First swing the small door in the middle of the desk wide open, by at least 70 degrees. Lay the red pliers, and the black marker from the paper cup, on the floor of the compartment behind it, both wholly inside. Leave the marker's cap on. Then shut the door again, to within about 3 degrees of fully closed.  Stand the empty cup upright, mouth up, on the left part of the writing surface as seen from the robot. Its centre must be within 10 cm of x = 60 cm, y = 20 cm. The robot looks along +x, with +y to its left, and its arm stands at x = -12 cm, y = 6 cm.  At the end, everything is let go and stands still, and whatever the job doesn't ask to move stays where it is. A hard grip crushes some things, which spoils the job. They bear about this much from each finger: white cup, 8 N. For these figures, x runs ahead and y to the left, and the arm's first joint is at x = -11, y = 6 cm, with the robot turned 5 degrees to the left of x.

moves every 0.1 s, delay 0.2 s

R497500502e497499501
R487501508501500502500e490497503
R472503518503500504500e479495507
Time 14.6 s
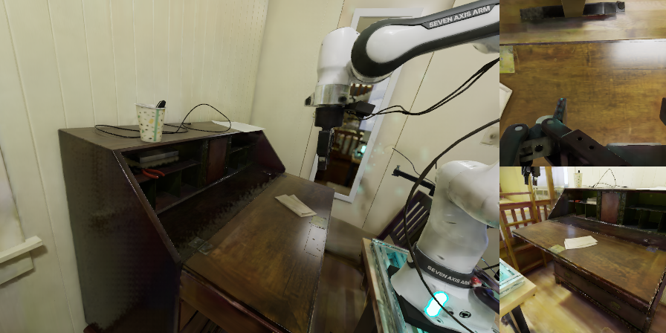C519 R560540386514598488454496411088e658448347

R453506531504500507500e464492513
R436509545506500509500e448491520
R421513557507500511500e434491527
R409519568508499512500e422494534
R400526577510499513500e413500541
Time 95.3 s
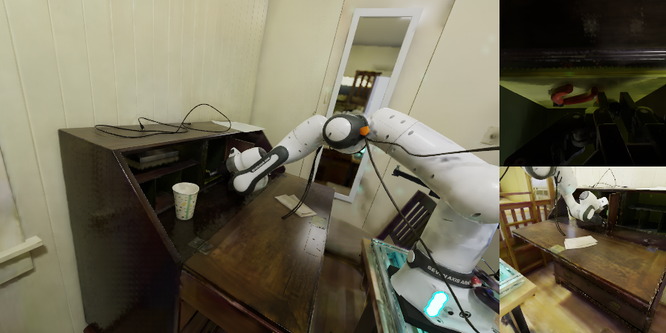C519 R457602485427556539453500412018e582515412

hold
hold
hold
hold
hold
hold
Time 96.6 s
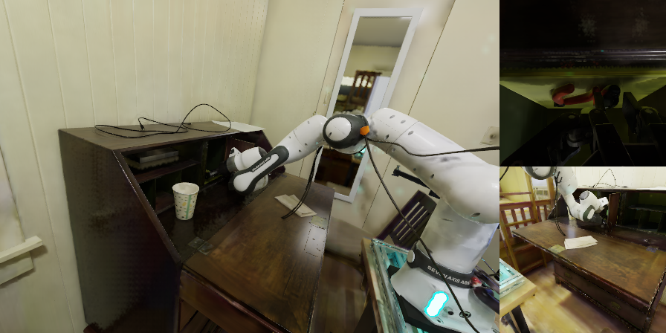C519 R457602485427556539453500412027e582515412

hold
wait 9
R512490493499501500500
R525480487498502500500
R538476483494507500500
R548476482489511499500
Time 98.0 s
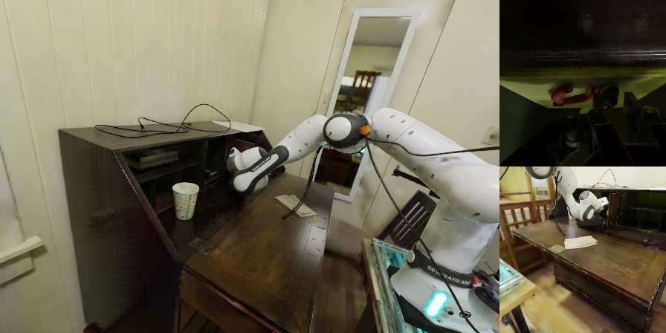C519 R458600484427556539453500412027e582512412

R548480483488512498500
R551482481486514498500
R553483480485516499500
R546486482487515499500
R546485480487515499500
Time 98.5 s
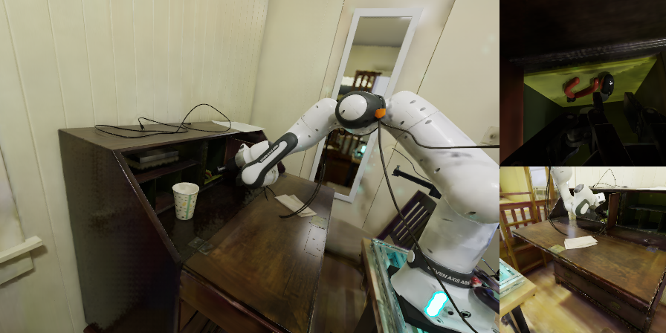C519 R472594479432562540442489419027e586495408

R547484480486516500500
R541486482487514500500
R543485482486515500500
R545485481485516499500
R539487483486514499500
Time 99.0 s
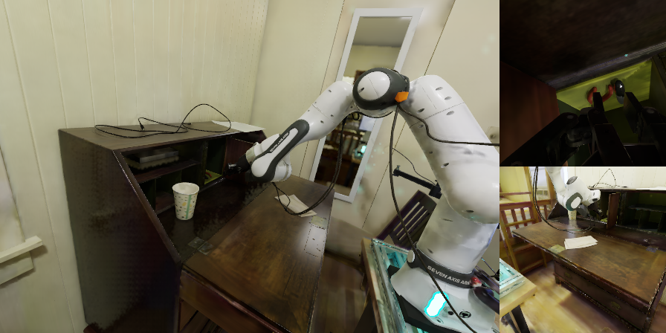C519 R486590473439568542429478433027e591481402

R541485483486515499500
R543484483485516500500
R536486486487514500500
R538486493486516501500
R541486500484519502500
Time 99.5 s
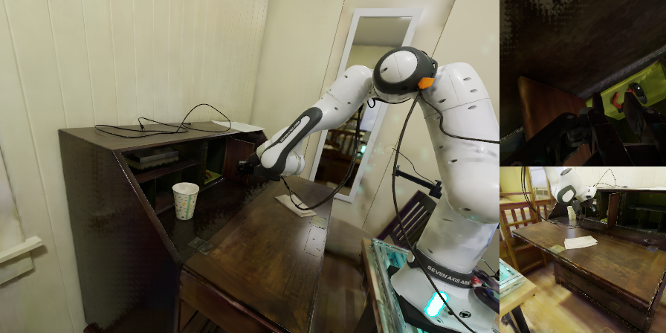C519 R501586468447575541418469451027e597470395

R542488513484521504500
R540488524485522505500
R528490522489517505500
R521493527491516506500
R516496530491516507500
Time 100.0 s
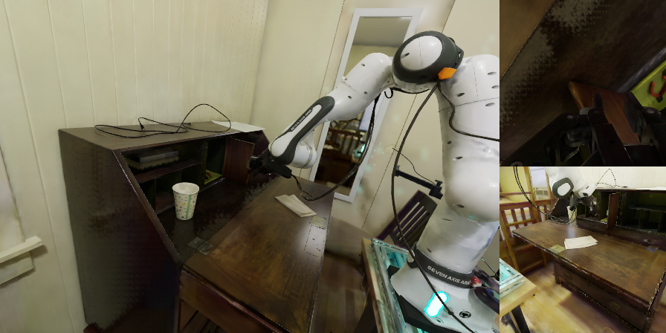C519 R516583474455580540411461477027e604463392

R514497533491516507500
R513497540491517508500
R511496545492517509500
R508497545492517509500
R502499549491519510500
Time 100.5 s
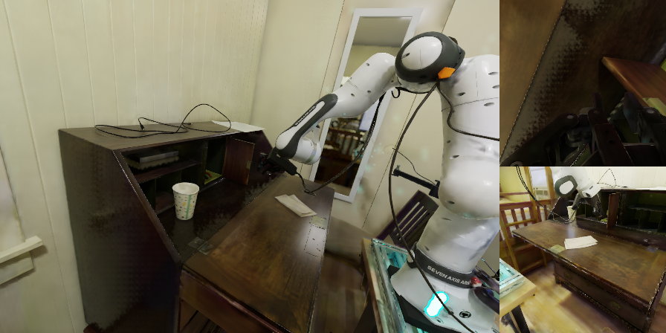C519 R526582484458580542411455497027e608463395

R495501553490521512500
R476502549491521514500
R459503543491519515500
R453505533493515513500
R445505521493514513500
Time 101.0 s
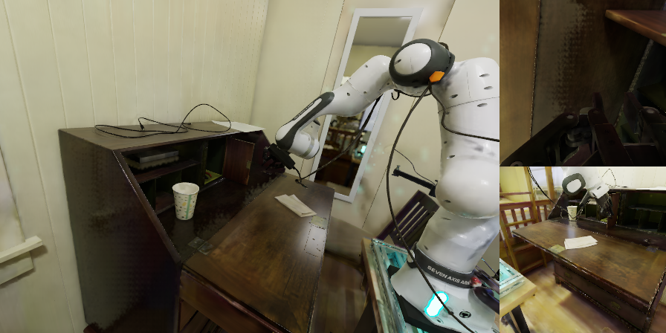C519 R529580498459580544419446522027e607466399

R442505512493514513500
R449504509494512511500
R456504495495509509500
R464503484496507507500
R469502474496506507500
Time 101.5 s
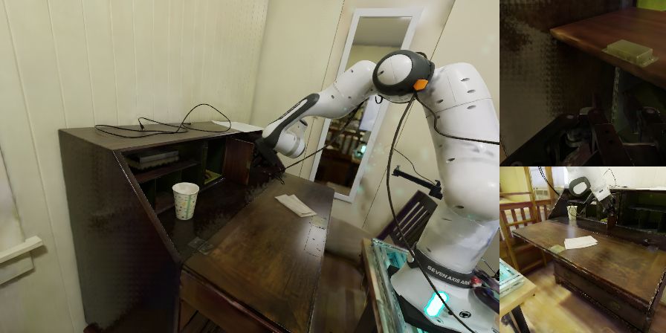C519 R513581499455578544431438537027e600471400

R476500480498505505500
R477500476499504505500
R476499473499503504500
R473499467499502505500
R477497474499502504500
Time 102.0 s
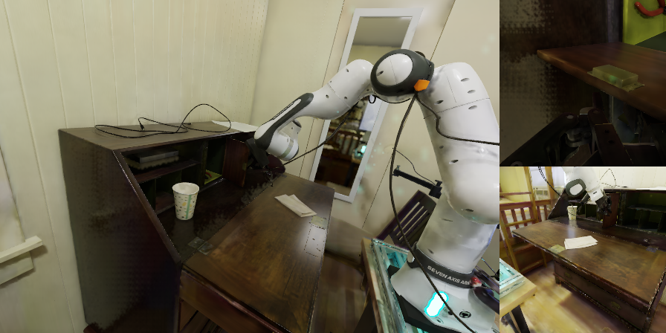C519 R504582488453577543435437542027e595472396

R472496476500500504500
R468495479501499503500
R461495478501497503500
R467496484501498503500
R461496491501498504500
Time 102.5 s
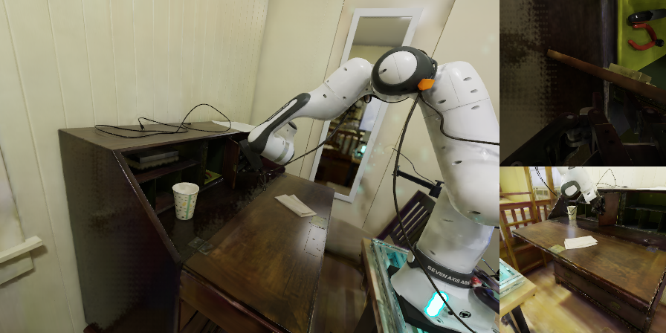C519 R495583477450576541435436540027e592472393

R456497498501498504500
R451498503502497504500
R457501504501498504500
R458504507500498503500
R462505511500498503500
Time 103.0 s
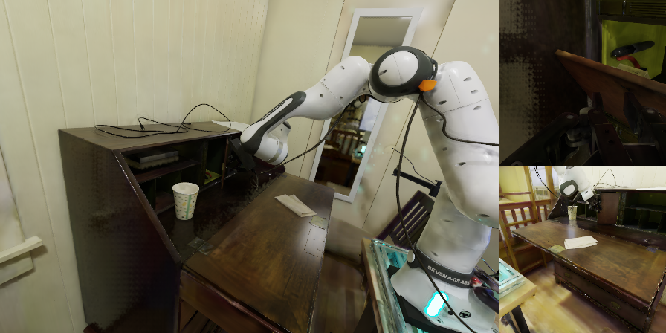C519 R484581471446574540434433535027e588474390

R464504513500498503500
R466504513500498502500
R473504511
R475504511
R477503510
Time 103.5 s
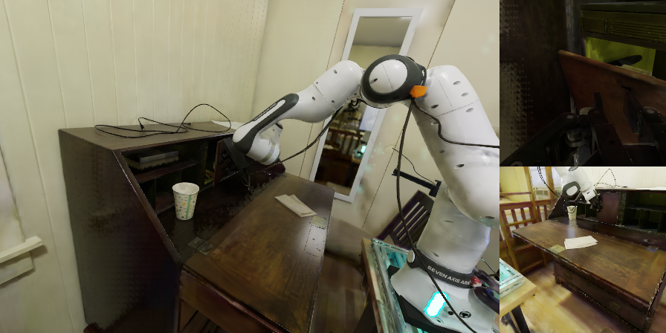C519 R476581472444573538434432533027e584478390

R477503510
R479503509
R480503508
R480504508
R481504508
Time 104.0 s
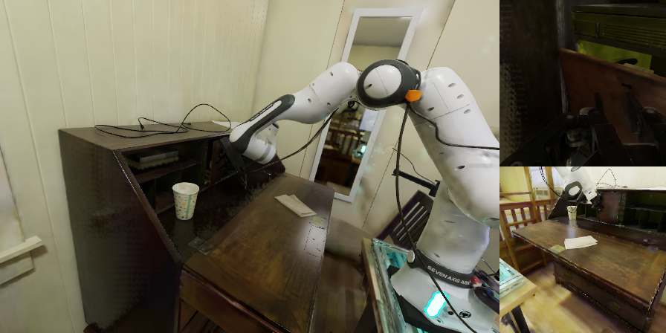C519 R473581473443573538434432532027e582480390

R480504508
R482504508
R484504507
R486503506
R487503506
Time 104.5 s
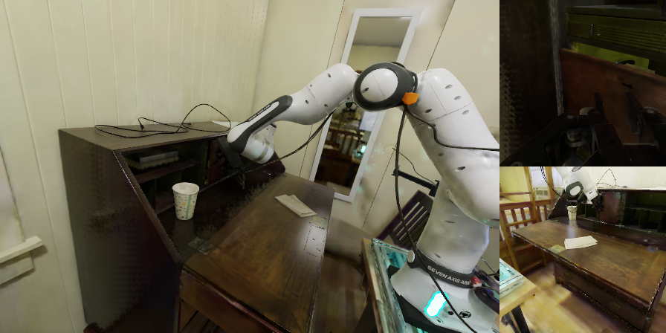C519 R471581474443573538434432532027e581481390

R487503506
R487503505
R489503505
R491502504
R494500503
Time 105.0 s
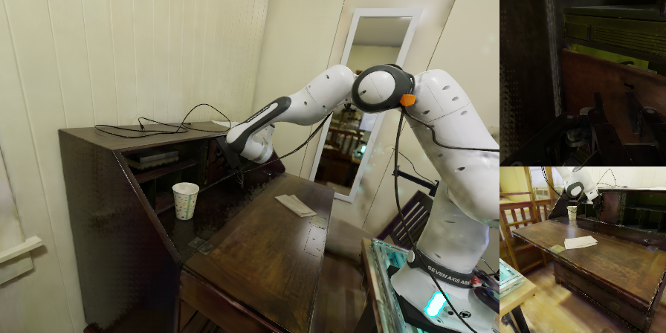C519 R469582475443573538434432533027e580483390

R497499502
R496497501
R496497501
R507491495500500501540
R515486490500500501540
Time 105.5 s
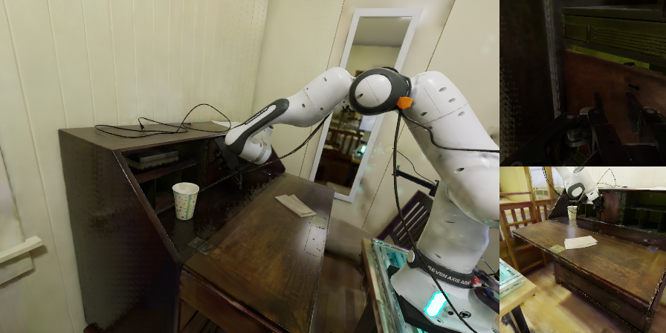C519 R468583475443573538434432533027e579484390

R521482486500500501540
R519478487501499502540
R522475485501499502539
R524477484502499501530
R526481483502499500520
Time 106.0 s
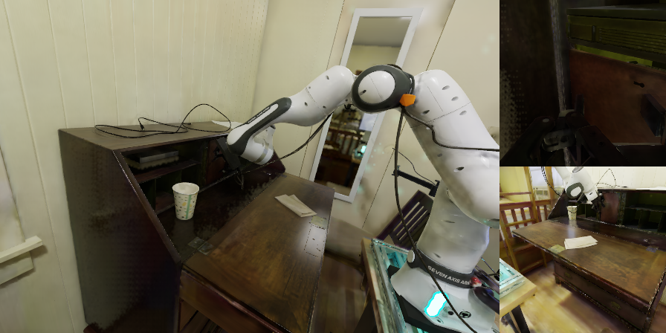C519 R471582474443573537435432534068e581481390

R526484483502499499510
R525486483
R524487485
R524487486
R523487487
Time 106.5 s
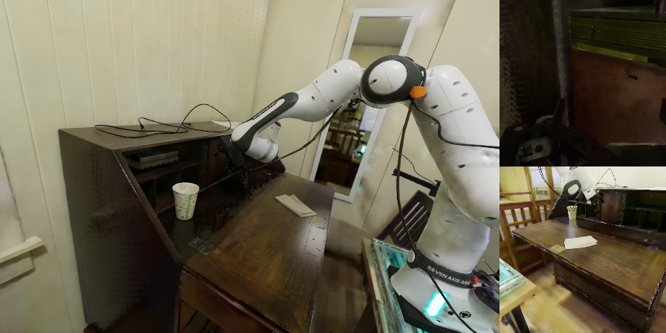C519 R474578471443573538436432534088e585477390

R522487488
R520488489
R517489490
R515490491
R514491491
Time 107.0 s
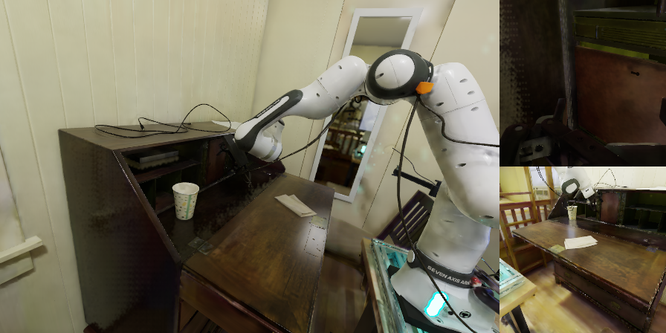C519 R477577470443573538435432534088e587474389

R514492492
R514492492
R513493492
R511496493
R507500495
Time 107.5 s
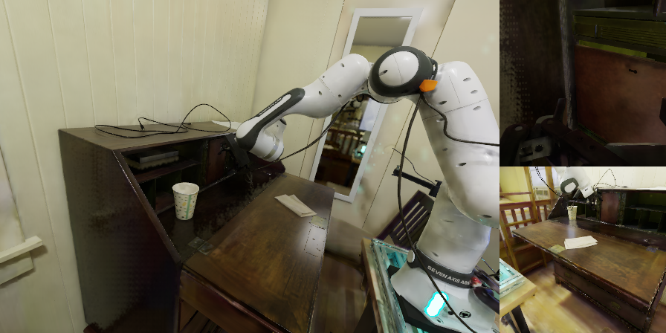C519 R479575469442572539436431533088e588473389

R504502498
R501503500
R498503502
R497502502
R497501503
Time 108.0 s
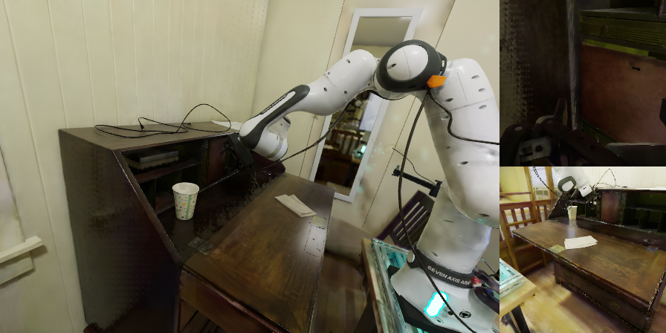C519 R481574467443573538435432532088e590471388

R497501503
R497501503
R497501502
R496501502
R496501502
R496501502
R497501502
R497501502
R498501501
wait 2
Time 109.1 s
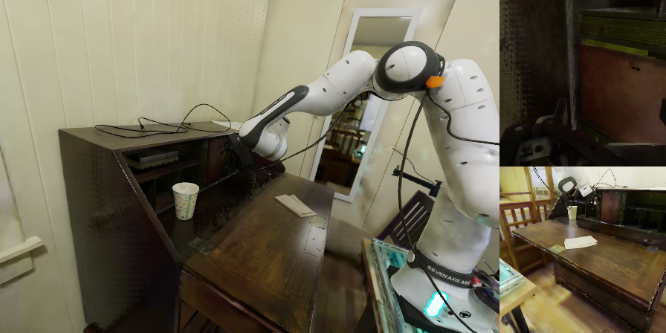C519 R481575468443572538435431532088e590471388

hold
hold
hold
hold
hold
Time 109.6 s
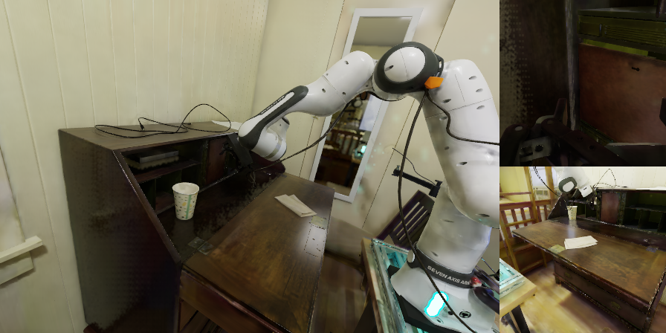C519 R480575468443572538435431532088e590471388

hold
hold
hold
hold
hold
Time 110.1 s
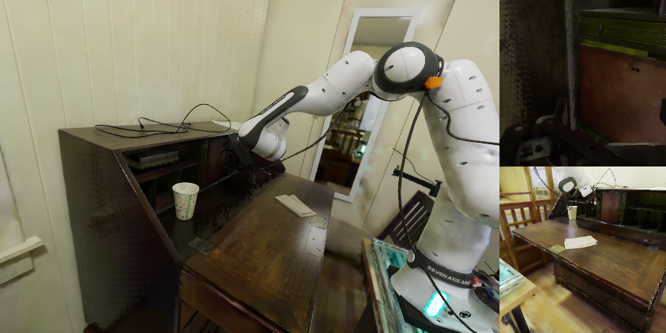C519 R480575468443572538435431532088e590471388

hold
hold
hold
hold
hold
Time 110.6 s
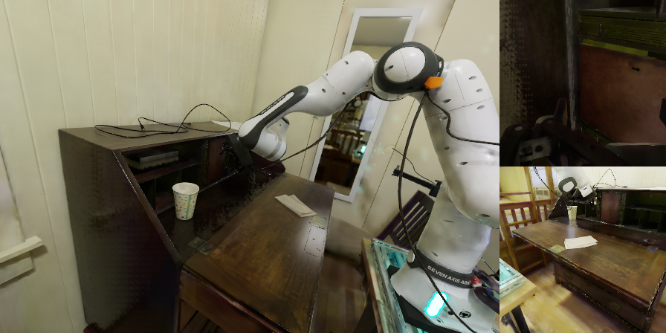C519 R480575468443572538435431532088e590471388

done
